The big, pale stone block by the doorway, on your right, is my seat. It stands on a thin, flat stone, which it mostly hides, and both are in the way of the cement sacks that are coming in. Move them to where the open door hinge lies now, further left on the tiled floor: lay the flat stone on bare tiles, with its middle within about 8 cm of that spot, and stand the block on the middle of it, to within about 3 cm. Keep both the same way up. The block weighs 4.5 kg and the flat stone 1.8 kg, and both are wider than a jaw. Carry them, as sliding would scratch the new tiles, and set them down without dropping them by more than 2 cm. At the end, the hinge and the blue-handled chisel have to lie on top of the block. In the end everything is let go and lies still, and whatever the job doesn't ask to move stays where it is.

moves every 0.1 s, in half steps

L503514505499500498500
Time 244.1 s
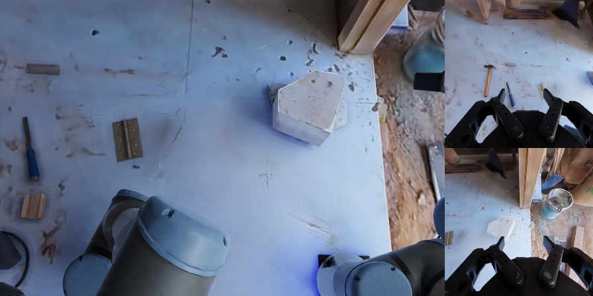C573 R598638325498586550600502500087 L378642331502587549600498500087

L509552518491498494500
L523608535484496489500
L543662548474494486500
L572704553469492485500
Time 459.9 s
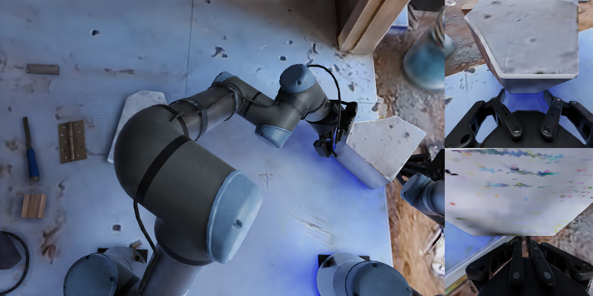C573 R624747314443567548565501576011 L587740327555579474458500409087

R500494500
R500496500
R500496500
R500496500
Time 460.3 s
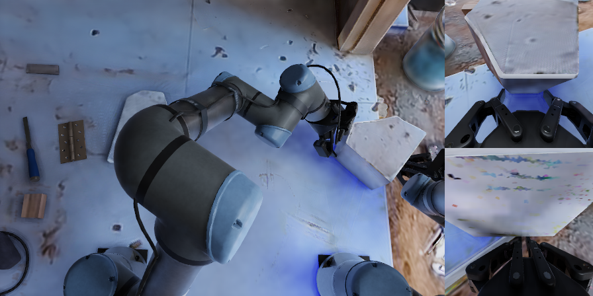C573 R624747314443567548565501576011 L587740327555579474458500409087

R500496500
R500500500
hold
hold
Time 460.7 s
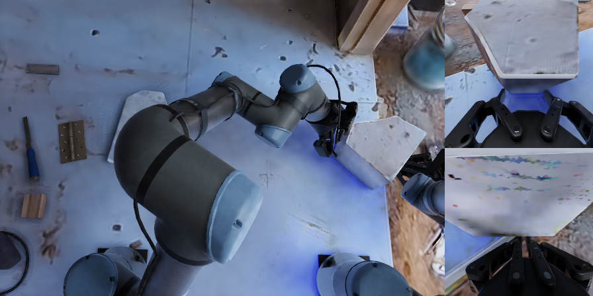C573 R624747314443567548565501576012 L587740327555579474458500409087

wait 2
L502500499
hold
L503500498
R500498500 L503500498
R498498501 L505498497
L503498498
R498496501 L503498498
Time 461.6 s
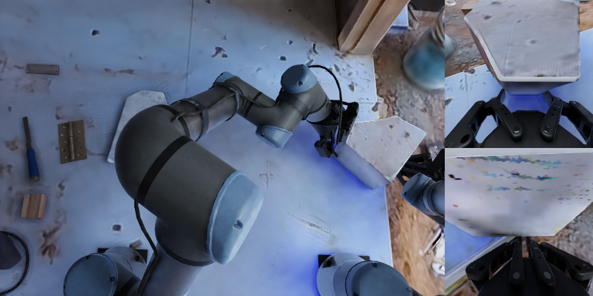C573 R624747314443567548565501576012 L588740327555579474458500409087

R499496503 L505498497
R498496504 L505498497
R498496504 L504498495
R498496504 L504498495
R498494504 L504498495
R498494504 L504496495
R498496504 L504496495
R498496504 L504498495
R498496504 L504498495
R498496504 L504498495
R498496504 L504496495
R498494504 L504498495499502498495
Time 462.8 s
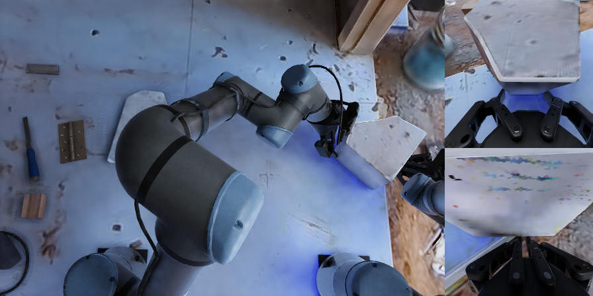C573 R624747314444568547565501576011 L588740327555579475458500409088

R498494504 L504498495499502498495
R498494504 L504496495499502498495
R498494504 L504496495
R498494504 L504496495
R498494504 L504494495
R498494504 L505494497
R498494504 L505494497501500497490
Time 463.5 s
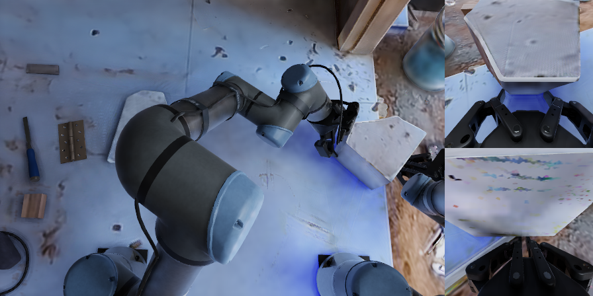C573 R624747314444568547565501576011 L588740327555579474458500409088

R498494504 L505492497
R498494504 L505492497
R498494504 L505492497
R498494504 L506492498
R498494504 L506490498
R498492504 L505490497
R498490504 L505488497500502496490
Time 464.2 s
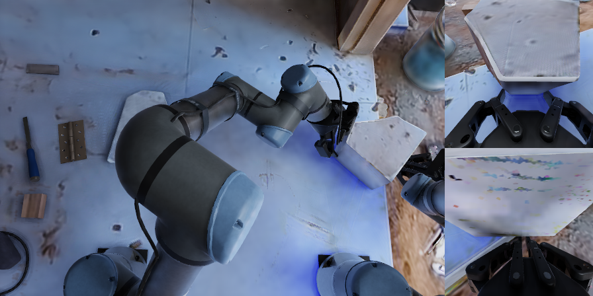C573 R624747314444568547565501576011 L588740327555579474458500409087

R498488504 L505488497
R498488504 L506486498
R499488506 L505486497
R499488506 L507486496498500497490
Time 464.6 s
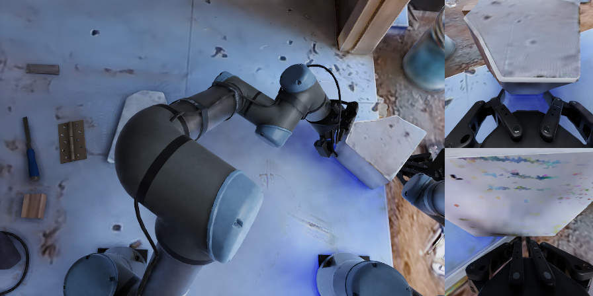C573 R624746314444568547565501576012 L588740327556579474458500409087

R499488506 L508486497
R499490506 L508486497
R499492506 L508488497
R499492506 L508488497
R499492506 L508488497
R499492506 L508488497
R497494507 L508488497
R497494507 L508488497
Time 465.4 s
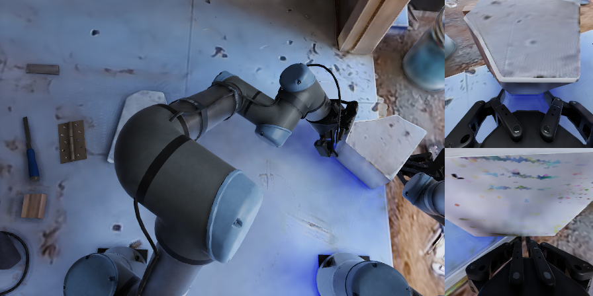C573 R624745314444568547565501576011 L588739327556578474458500409087

R499494506 L508488497
R498494504 L507488496
R498494504 L507488496
R498494504 L506488498
R498494504 L506488498
R498494504 L506488498
R498492504 L504488500
R499490503 L504488500500500496490
R499490503 L506486501498500494490
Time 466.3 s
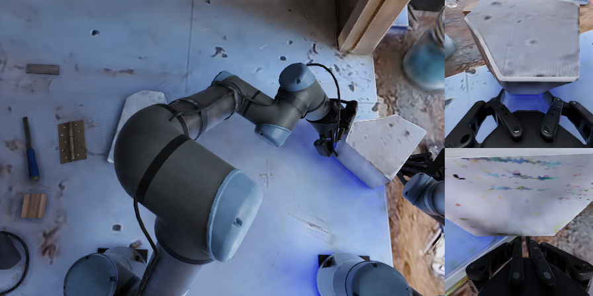C573 R624745314444568547565501576011 L588739327556578473458499409087

R500500500500500500500 L500500500500500500490
R500500500 L500500500500500500490
R500502500 L505506492
R502506499 L506500491
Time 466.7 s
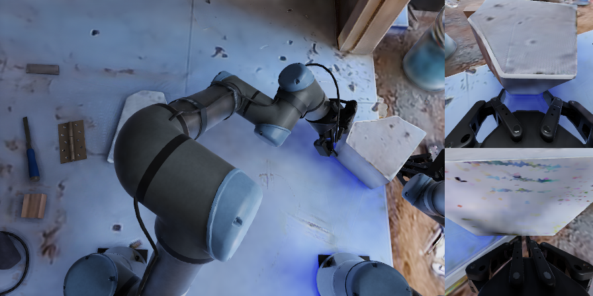C573 R624746313443568547565501576012 L588739327557578473458499409086

R502504499 L503502493
L498500497
L497500499
L498500501
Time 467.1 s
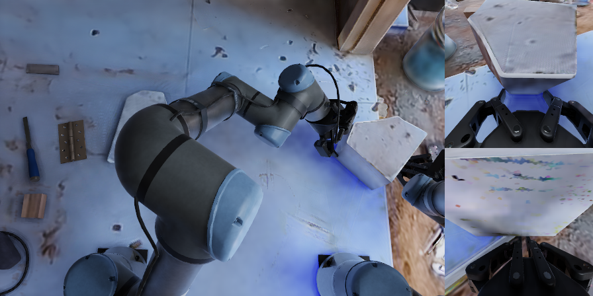C573 R624747313443568547565501576012 L588740327557578473458500409086

hold
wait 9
R500498500
L500498500
R498498501
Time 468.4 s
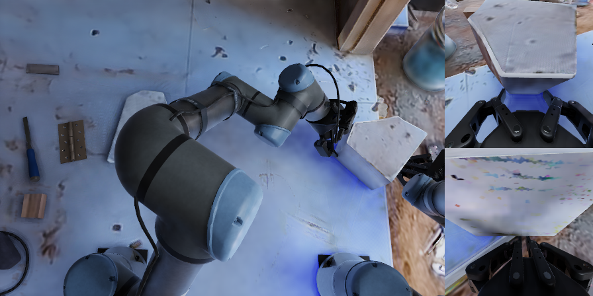C573 R624747313443568547565501576012 L588740327557578473458500409086

R499496503 L503496501
R499496503 L503496501
R499496503 L503494501
R499496503 L504494500501500497490
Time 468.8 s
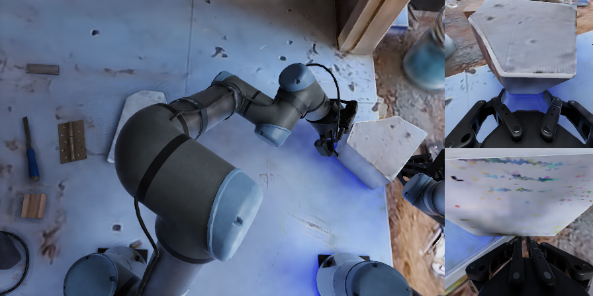C573 R624747313444568547565501576012 L588739327557578473458499409085

R499496503 L504494500
R498494504 L504492500
R498494504 L504492500
R498492504 L504492500
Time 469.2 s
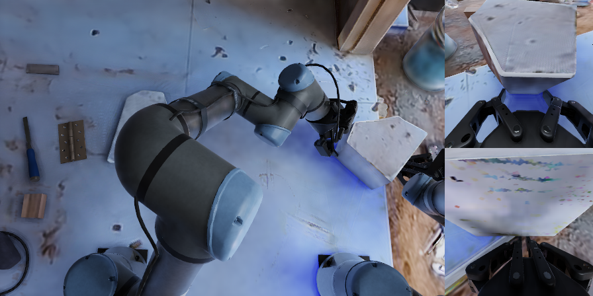C573 R624747313444568547565502576012 L588739327557578473458499409085

R498492504 L504490500
R498490504 L504490500500502496490
R498490504 L504488500
R498488504 L506488498
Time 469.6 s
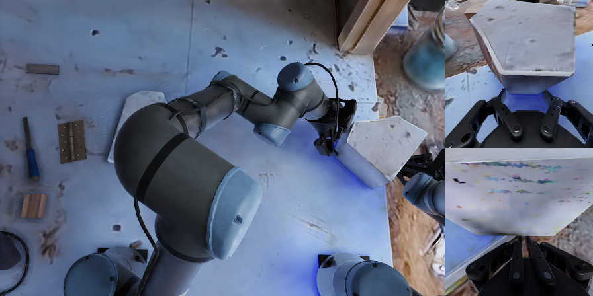C573 R624747313444568546565502576011 L588739327558577473458499409085

R500500500500500500500 L500500500500500500490
R500500500 L500500500
R503512498 L500498500
R503506498
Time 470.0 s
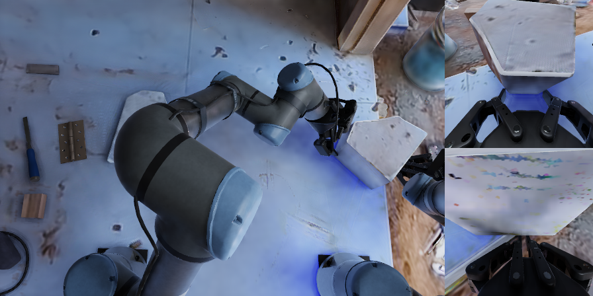C573 R625747313444569546565502576011 L588739327557577473458499409085

R503506498
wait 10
R498498501 L499498498
L501498497
hold
L502496499
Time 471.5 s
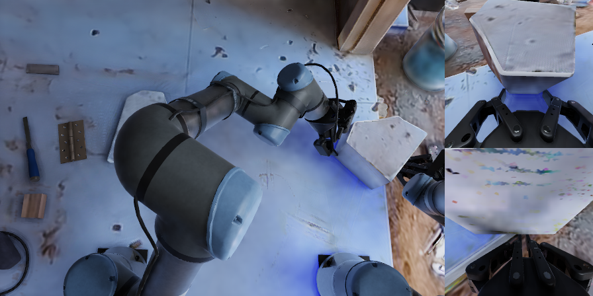C573 R625748313444568546565502576011 L588739327558577473458499409084

R498498501 L503496498
R499498503501500502500 L502496496
L502496496
L502496496499502498490
R500500500 L503496498
L503496498
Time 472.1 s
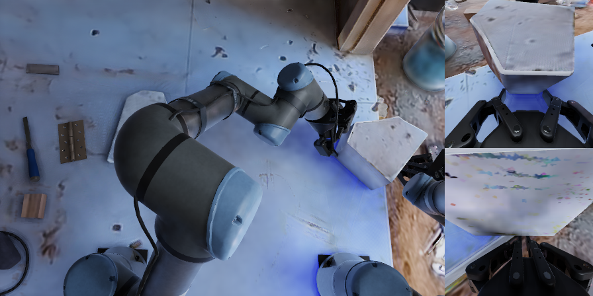C573 R625747313443568547565502576012 L588739327558577472457499410084

hold
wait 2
R500500500504502500500
R500502500507506500500
R497502499504506500500
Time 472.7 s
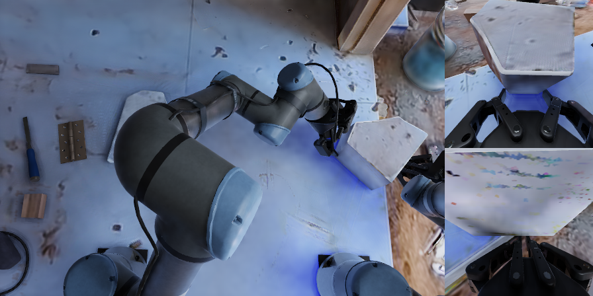C573 R625747313444567550566500575012 L588739327558577472457499410084

hold
R498498501
hold
R500496500
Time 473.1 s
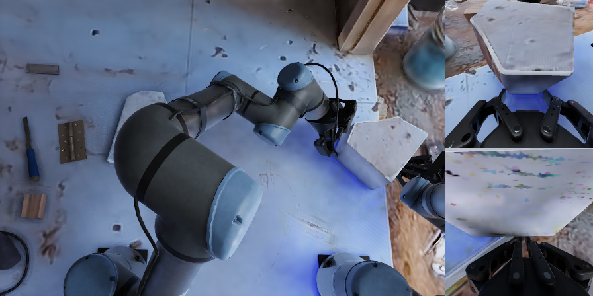C573 R624747313445567550567500574012 L588739327558577472457499410084

R500496500
R500496500
R500496500
R500496500
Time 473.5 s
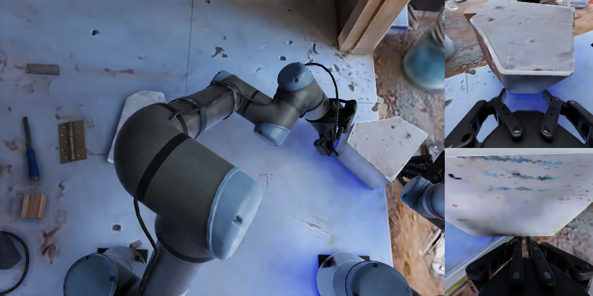C573 R625747313445567550567500574012 L588739327558577472457499410084

R498496501
R500500500
hold
R502502499
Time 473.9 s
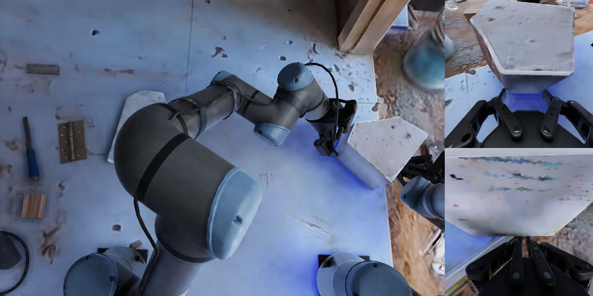C573 R625747313445567550567500574011 L588739327558577472457499410084

hold
hold
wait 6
R498498501 L502498499
hold
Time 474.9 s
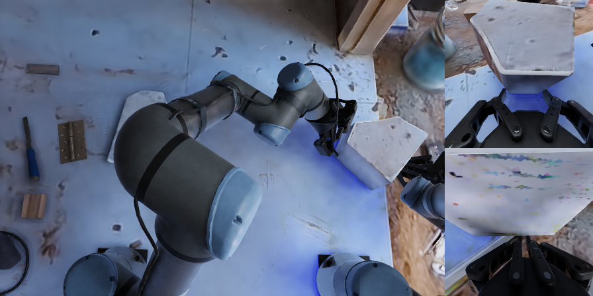C573 R625747313445567550567500574011 L588739327558577472457499410084

R499498503
hold
R498498501 L502498496
R498498501
R498496501 L502498496
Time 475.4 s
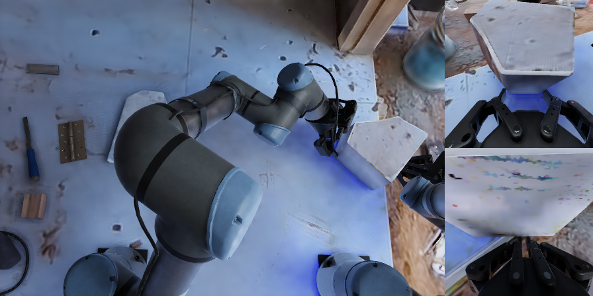C573 R625747313445567550567500574012 L588739327558577472458499409084

R499496503 L502498496
R499496503 L502498496
R498496504 L502498496
R498496504 L502498496
R498496504 L502498496
R498496504 L502498496
R498496504 L502498496
R498496504 L502498496
R498496501 L502498496
R498496501 L502498496
R499496503 L502498496
R498496504 L504496495
R496496505504500502500 L505498497
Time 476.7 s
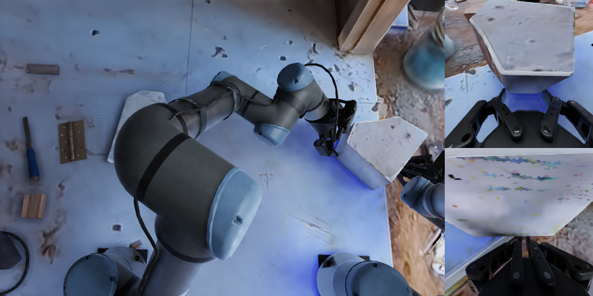C573 R625747313445567550567500574012 L588739327558577472458499409084

R496496505 L507498496
R496494505 L508496495
R495494503 L507496493
R495494503 L507494493498502497490
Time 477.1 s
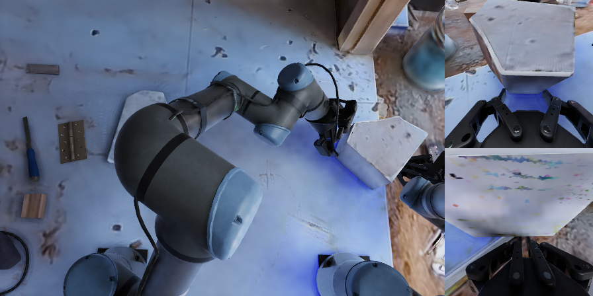C573 R625747314445567550567500574011 L588739327558577473458499409084

R495492503 L507492493
R493488504 L506492494
R492484505 L505492497
R493486504 L507490496
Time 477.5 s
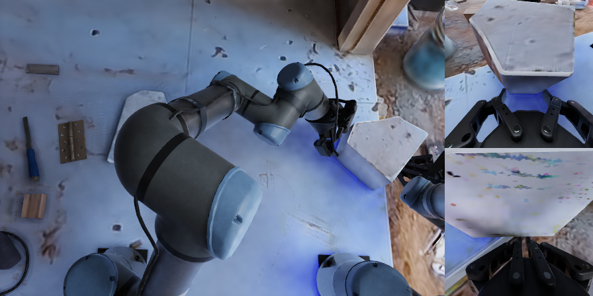C573 R625746313445567550567500574011 L588739326558576472458498409084

R494486506 L507486496
R494486506 L507484496
R493488507 L507486496
R493492504 L507488496
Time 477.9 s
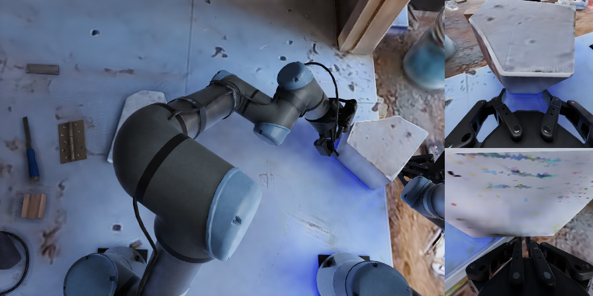C573 R625746314445567550567500574011 L588738326558576472458498409084

R494494506 L507490496
R493494504 L508490495
R494492506 L508490495
R494492506 L507488496
R500500500500500500500 L500500500500500500490
hold
R502502499 L498500501
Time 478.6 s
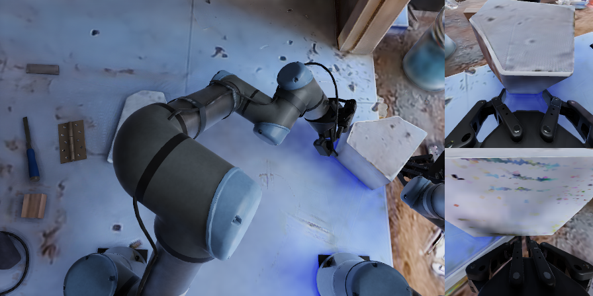C573 R625746313446568550567500574011 L588739327557577472458498409084

L498496501
R500502500 L499496503
R501502502 L498496501
R502504499 L500496500500500500514
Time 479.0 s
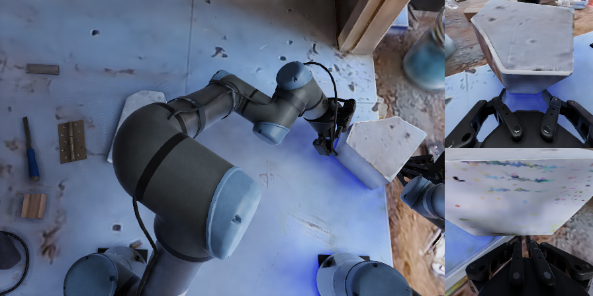C573 R625746313445567550567500574012 L587739327558577472458498409083

R502504499 L500496500
L501496502
L501496502500500500496
L500498500500500500495
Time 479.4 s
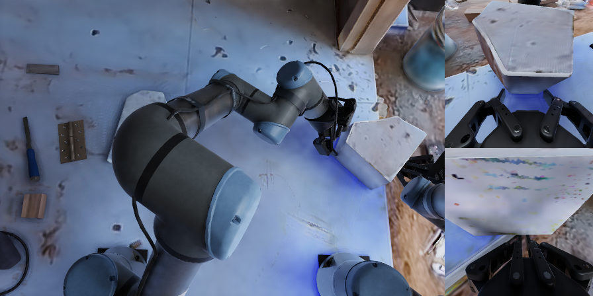C573 R625747313445567550567500574012 L587738327558577472458498409085

L499500498500500500495
hold
hold
hold
R500502500501500502500 L500502500500502500505
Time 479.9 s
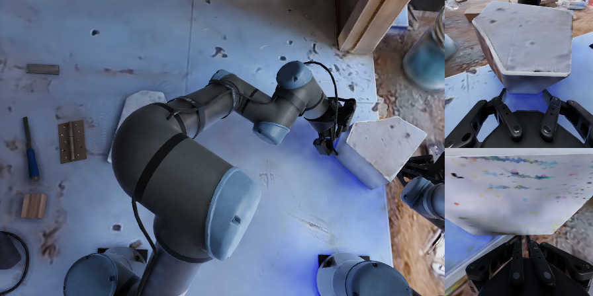C573 R625747313445567550567500574012 L587738327558577472458498409083

R498504501502500503500 L500504500500502500505
R498504501503500505500 L502506499503502501505
L502508499
R498502501505500504500 L500510500
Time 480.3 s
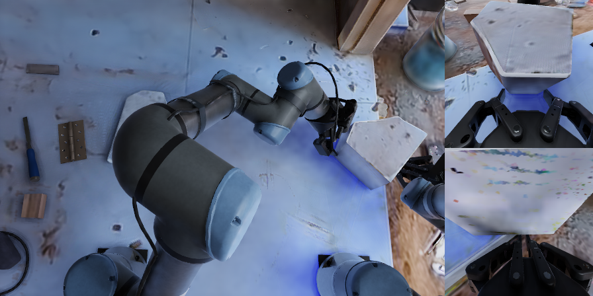C573 R625747313444565551567500574012 L588739327557577472457500410087

R498500501505500504500 L500510500501502502500
R498500501506500506500 L500510500
L500508500
R498500501 L500508500499502503500
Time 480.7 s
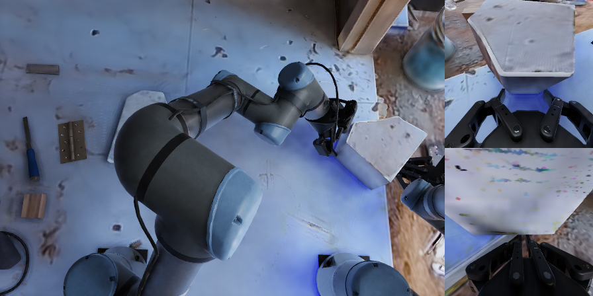C573 R624747313442562553567500574012 L588739327557578472456500410087

L500508500
L500510500502502503500
L499510498
L499508498
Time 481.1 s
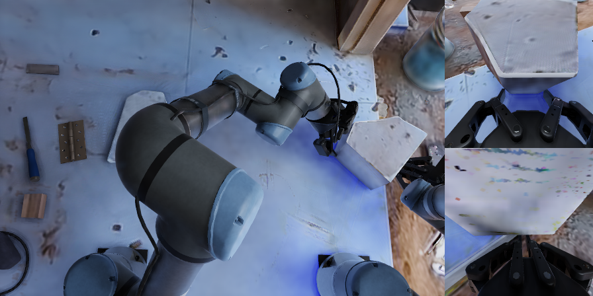C573 R624747313442562553568500574012 L588740327555579473455501411087

L499506498
L500504500
L500504500
hold
hold
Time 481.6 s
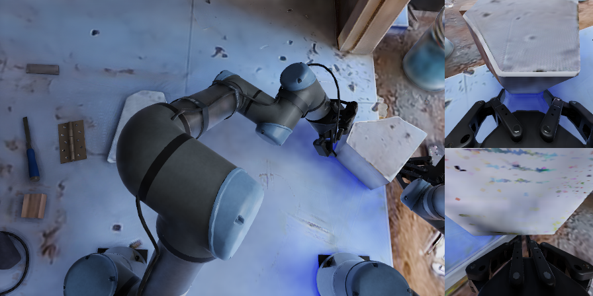C573 R624747313442562553567500574012 L588741327555579472455500411087

L502500499
R500498500 L502498499
R500496500 L503496498
R498496501 L503496498
R498496501 L503496498
L505494497
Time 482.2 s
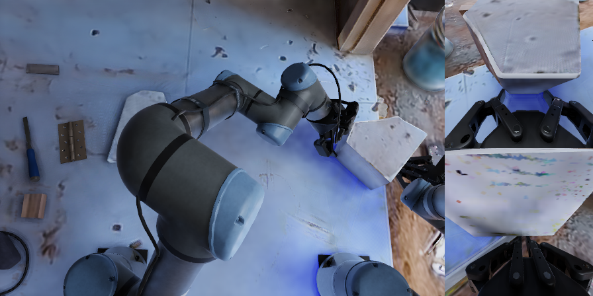C573 R624747314442562553567500574012 L588741327555579473455500411087

R500498500 L505494497
R498498501501500502500 L505494497
L504494495501502497500
R499496503 L506494494
R499496503 L504494495
R499496503 L505494497
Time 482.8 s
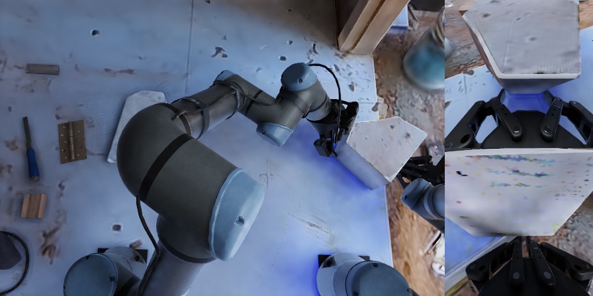C573 R624747314442562553567500574012 L588741327555579473455500411087

R499496503 L505494497
R499496503 L507494496
R499496503 L507494496
R499496503 L505494497
R499496503 L504494495
R499496503 L504494495
R499496503 L505494497499502498495
R499496503 L503494498499502498495
L503494498499500498495
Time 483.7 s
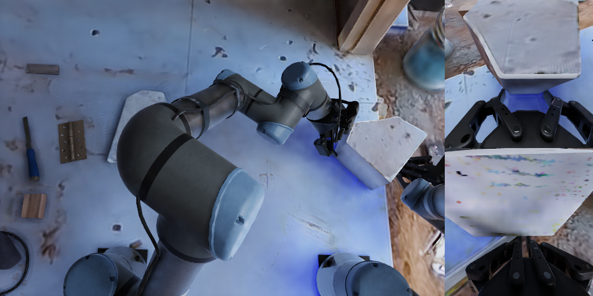C573 R624747314442562553567500574012 L588740327555579472455500411087

L503494498
L503494498
L503494501
L503494501
L503494501
L504494500
L504494500
L503496501
L503496501
L503496501
L503496501
L503496501
L504496500
R499496503 L503496498
R499496503 L503496498
R499496503 L503494498
R499496503 L503494498
R499496503 L504494500
R499494503 L504494500
R499494503 L504492500
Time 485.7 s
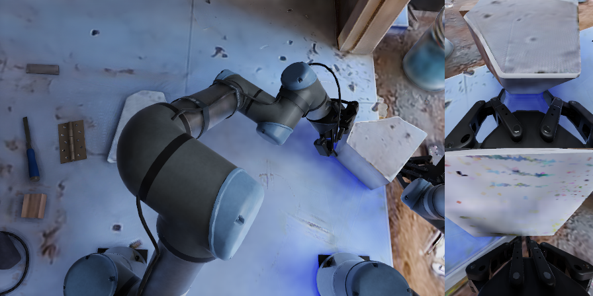C573 R624747314442562553567500574011 L588740327555579472455500411086

R499494503 L504492500
R499492503 L504492500
R499492503 L504490500
R499490503 L504490500
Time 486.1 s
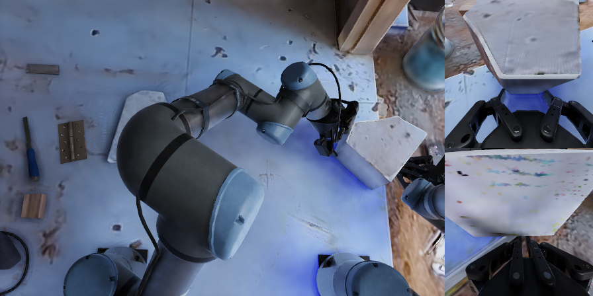C573 R624746314442562553567500574011 L588740327555579472455499411086

R499490503 L504488500
R499490503 L504488500
R498490504 L504486500
R498490504 L504486500
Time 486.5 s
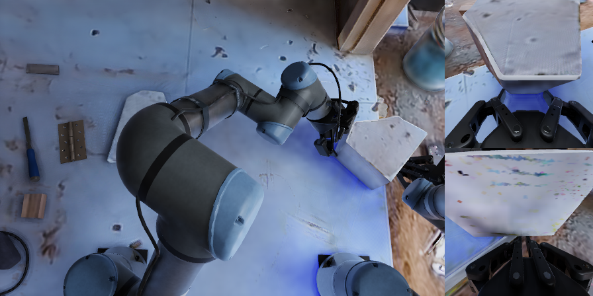C573 R624746313442562553567500574012 L588740327555579472455499411086

R498490504 L504486500
R499492503 L504488500
R499492503 L504488500
R499492506 L504488500
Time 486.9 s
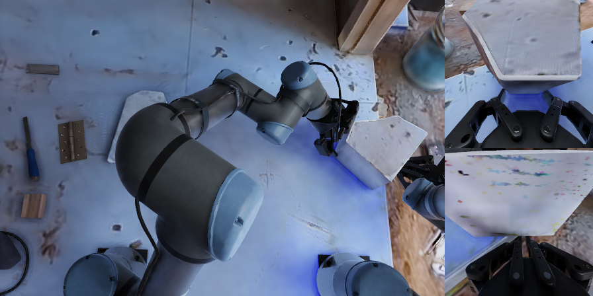C573 R624745313442562553567500574011 L588740327555579472455499411086

R499492506 L504488500
R499494506 L504490500
R500494504 L504490500
R500494504 L504490500
R500494504 L504490500
R500494504 L504490500
R500494504 L504490500
R500492504 L506488501501502494490
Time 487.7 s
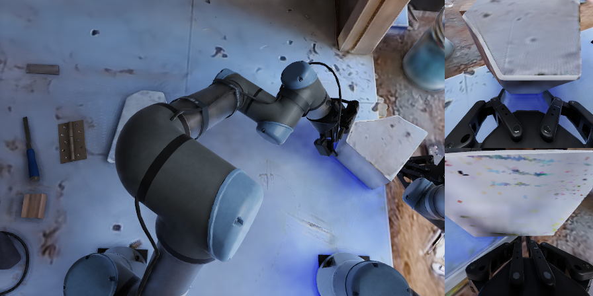C573 R624745313442562553567500574012 L588740327555579472455499411086

R499492503 L506488501
R499490506 L506488501
R499490506 L504490500
R499490506 L506488501
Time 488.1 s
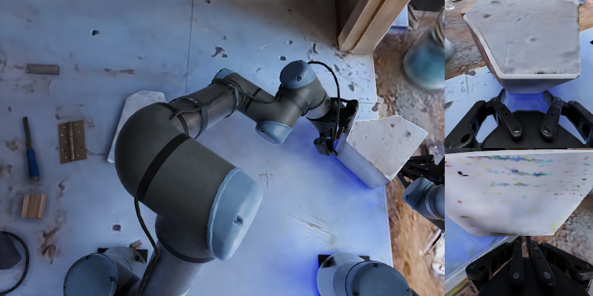C573 R624745314442562553567500574012 L588739327556578472455500411086

R500490507 L506488501
R499490510 L506488506
R499490513 L505488508
R500490514 L507488510500500496490
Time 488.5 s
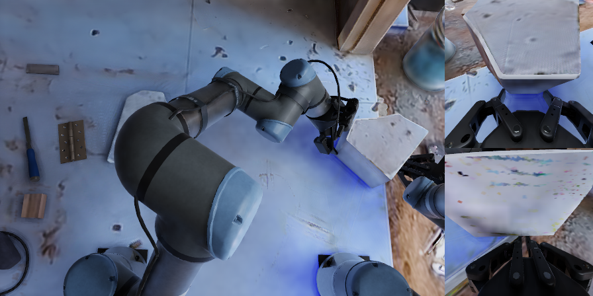C573 R624744315442562553567500574011 L588739328556578472455500411086

R501492516 L505490511
R500492519 L506490513
R499492520 L505490516
R499492520 L505490516
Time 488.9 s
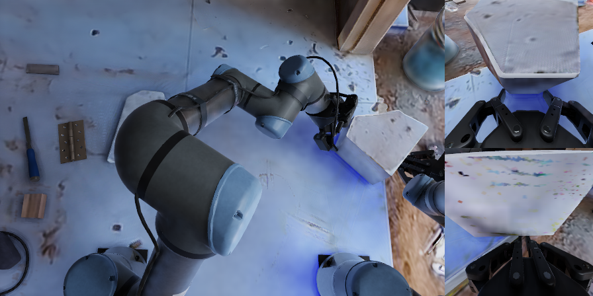C573 R624743317442562553567500574011 L588738331557577471455500411086

R500492519 L505492516
R500492519 L507492515
R500492519 L507492515
R499492520 L505490516499500498490
